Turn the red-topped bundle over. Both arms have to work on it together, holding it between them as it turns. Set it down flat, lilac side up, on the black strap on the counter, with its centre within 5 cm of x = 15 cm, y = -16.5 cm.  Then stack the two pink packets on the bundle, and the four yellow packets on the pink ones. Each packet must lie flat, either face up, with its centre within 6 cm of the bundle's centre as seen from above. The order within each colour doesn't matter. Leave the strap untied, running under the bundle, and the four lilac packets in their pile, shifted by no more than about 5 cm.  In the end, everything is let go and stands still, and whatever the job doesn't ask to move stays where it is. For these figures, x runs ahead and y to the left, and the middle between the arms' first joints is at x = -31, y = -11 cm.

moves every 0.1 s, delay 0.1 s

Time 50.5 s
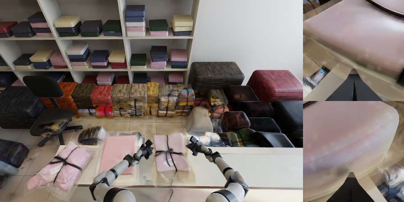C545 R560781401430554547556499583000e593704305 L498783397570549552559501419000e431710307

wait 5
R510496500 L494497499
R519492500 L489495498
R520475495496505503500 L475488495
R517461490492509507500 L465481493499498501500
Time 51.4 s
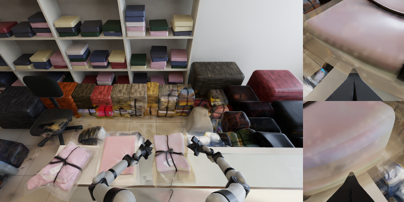C545 R564778399429553547557503582000e597699302 L494781397570549552559501419000e427706305

R499447478485515512500 L459472492495491503500
R485441470479520516500 L460468488491486505500
R470456467480519515500 L463462486489485506500
R467474472484519511500 L462460485489484507500
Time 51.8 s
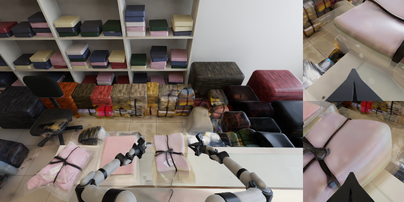C545 R558757389430548552571535562000e606686293 L480768393560557556570496429000e418693300

R454486472484519511500 L462461484489484507500
R442490471483517511500 L463463482489484507500
R434489474484517512540 L461470481489484507500
R428490475484517512540 L460474481489484506500
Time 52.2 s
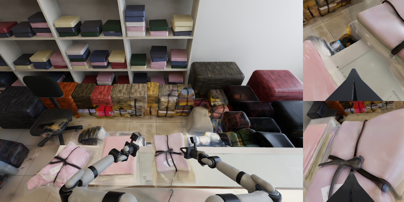C545 R538753379438551560576558529008e607683291 L466753387541570558585493447000e412677293

R421491473484517513534 L457479480489484506500
R419494471484517513513 L456481479489485506500
R422497468484517514500 L455482479488485506500
R425495468484516513500 L454483478488485506500
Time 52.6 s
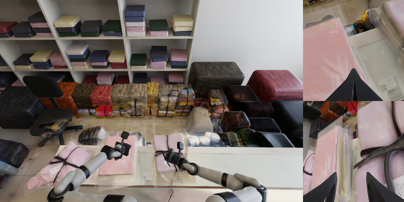C545 R507754366445555563565575492041e599692299 L449745380523581553595494468000e410666287

R429489471494513515500 L452483479489485506500
R429492466500511519500 L450485479489484507500
R430512447497509522500 L449489480489484506500
R431519442496508522500 L453491481490486505500
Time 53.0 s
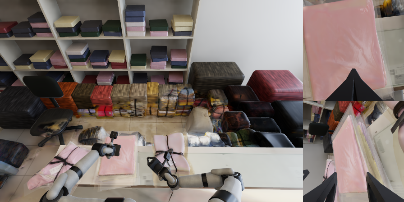C545 R482753354447546571543587476041e583703307 L431740373506590543599498489000e410660282

R444519464504507523500 L465494485493490504500
R456523479509506523500 L478496490495494503500
R474537491515504522500 L493497496498498501500
R482544496522501521500 L500498498
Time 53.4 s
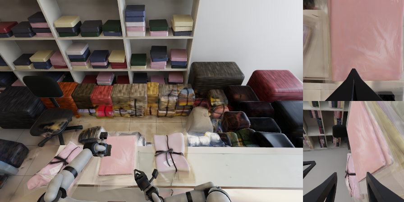C545 R464762346443516580511599488041e569728299 L420738370498592539600502500000e411656280

R491546495513499512500 L502500497
R495544492502499503500 L501502496e505494502
R493519498 L501501497e506492502
R495511503 L502496502
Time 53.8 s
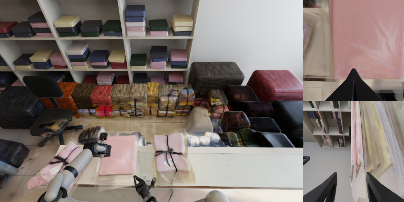C545 R463780344442502581503600500041e565739287 L419740367497593536600503500000e412655280

R496504501e497505493 L503495504
R496500499e498504494 L500503497
R496499498 L500504497
R497500499 L501502499
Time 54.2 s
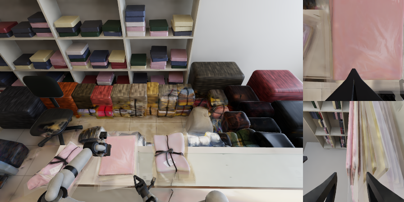C545 R463781345442500581502600501041e563740286 L420738369497593537600503500000e412654280

R497499500
R497499500
hold
hold
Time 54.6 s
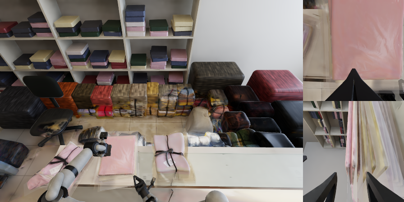C545 R463781345441500581502600501041e563741286 L420738369497593538600503500000e412654281

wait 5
R500499500 L492508503499500499500
R500498500 L484515506499501497500
R500497501 L469532510
R500497502 L460543514
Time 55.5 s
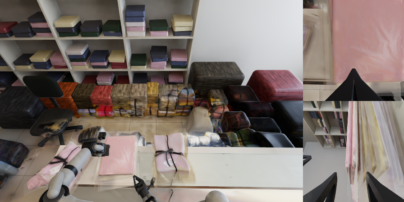C545 R462781345441501581502600500041e563740286 L414743372501593537600499499000e413658284

R499497507499500500500 L458553516
R497498513498500499500 L460557516
R496497520497500499500 L470553515
R494498522497500498500 L479550512
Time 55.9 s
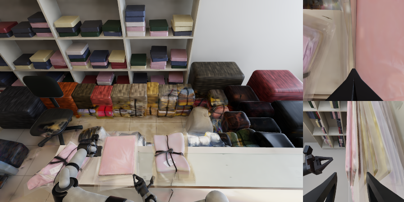C545 R461780349441503581502600498041e562740288 L396763380500593537600500500000e414670294

R496500522497500498500 L491543510
R496501521498500498500 L498538509
R497500516499500498500e495501502 L502532506
R498501511498500498500e496502500 L501527504
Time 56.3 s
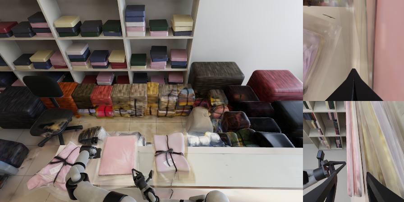C545 R459780357441507581505600495041e560738291 L393778384500593537600500500000e418680302

R499501504 L505518501
R498501498 L509512500
R499501498 L514505500
R499501498 L519502502
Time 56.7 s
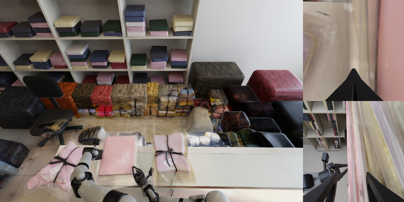C545 R460779359442508581506600494041e559739291 L395783384500593537600500500000e420684304

R499501498 L520501500
R499501498 L518500499
R500501498 L521500500
L520499500
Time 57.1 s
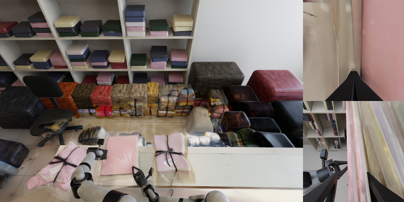C545 R459780359442508581506600494041e559739291 L403783384500593537600500500000e419684303

R501501499501500501469 L516500500
R501501499502500501469 L512500499
R501499499502500502481 L505499499
R501498500503500502495 L504498499
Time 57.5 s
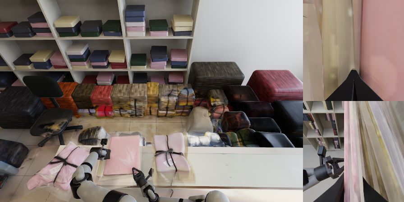C545 R459780358442508581505600494015e559739291 L407783384500593537600501500000e419683303

R500496500503500502495 L497487498
R500496500503500502495 L491476497
R500492500504500503506 L482465496
R500489500504500503500 L475461493
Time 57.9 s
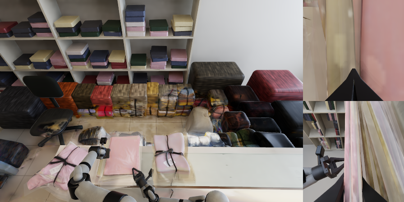C545 R459779358442505581503600496015e560739290 L405775385501593538600500499000e417679301

R501486501504500502500 L477466491
R500480501504500502500 L480471492
R500477502504500502500 L484476493
R500474503504500502500 L484478493
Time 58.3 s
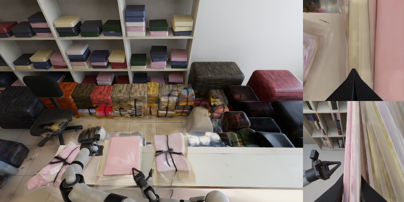C545 R459776357441503581501600497015e561739290 L398763383501593538600499500000e415672297

R501475504504500502500 L487483494
R500477503504500502500 L489488495
R501482502503500501500e503500499 L494495496
R500485502 L496498496
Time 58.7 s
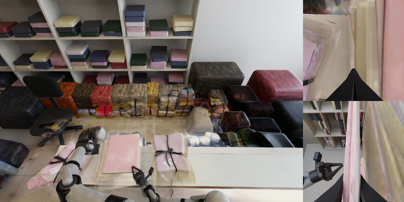C545 R459769357440501580500600499015e562738291 L395758382501593538600499499000e415669295

R500489502 L497500496
R501493503 L497500496
R501493503503501501500 L497500496
R501493503503501501500 L496499497
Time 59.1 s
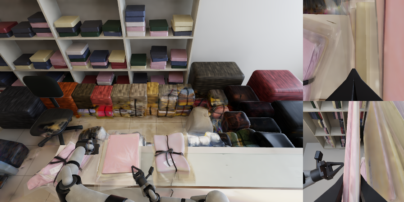C545 R459768357440501580501600499015e563738291 L394758382501593537600499499000e415669295

R500493503 L497500498
R500493503 L500500499
R501494503
R500495502
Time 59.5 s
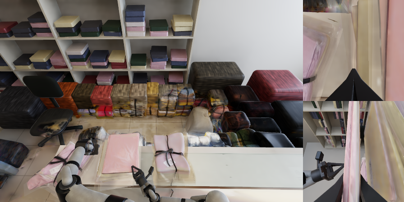C545 R459768357441500580500600500015e563738291 L394759381500593537600500499000e414669295

R500496501
R499498500
hold
hold
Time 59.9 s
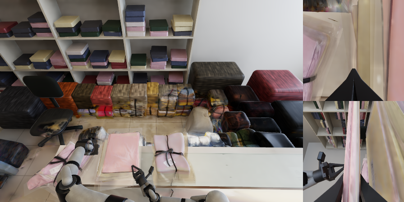C545 R459767357441499581500600501015e563738291 L394759381500593536600500499000e414669295

hold
R503494501
R506489501
R519479501499498500500
R531473502499496498500
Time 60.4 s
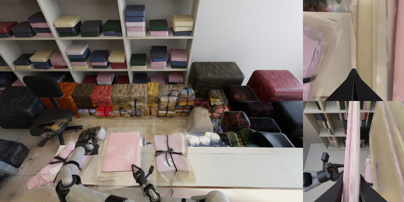C545 R462761357441497581497600501015e568736291 L394759381500593536600500499000e414669295

R546478504500496498500
R555488504499495497500
R563498505499495497500
R566501507500495497500
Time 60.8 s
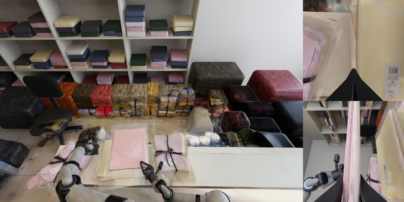C545 R481752358436498577498600501015e586725290 L394759381500593536600500499000e414669295

R567503506500496498500e550465478
R568503505499496498500e545464475
R569504504499495498500
R569508501497495498500
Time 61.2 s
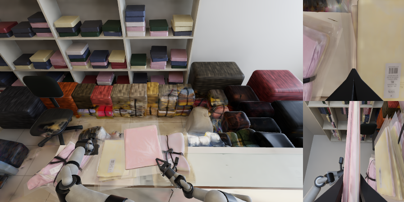C545 R506751360430497571498600503015e604710283 L394759381500593536600500499000e414669295

R571506503498496498500
R571501507500496498500
R569502507499496498500e515467488
R567502506499496498500e511474490
